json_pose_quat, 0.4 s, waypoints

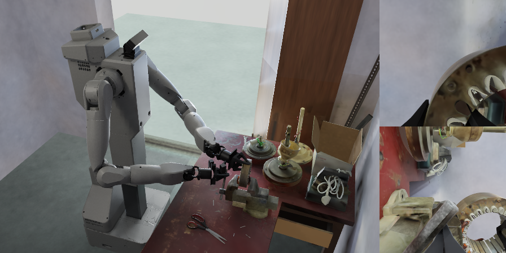R 669 -141 126, 97 24 1, -1 0 100, 0. L 776 -206 268, 94 -35 -1, -1 0 -100, 34. Base. Camera 880 -1488 1365, -25 79 -56, 95 30 0
{"right": {"position": [0.669, -0.141, 0.126], "rotation": [0.441, 0.431, 0.555, 0.559], "gripper": 0.000}, "left": {"position": [0.776, -0.206, 0.268], "rotation": [0.400, -0.406, 0.584, -0.579], "gripper": 0.034}, "base": [0.000, 0.000, 0.000]}

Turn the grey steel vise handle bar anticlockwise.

{"right": {"position": [0.669, -0.117, 0.098], "rotation": [0.405, 0.453, 0.600, 0.521]}, "left": {"gripper": 0.000}}
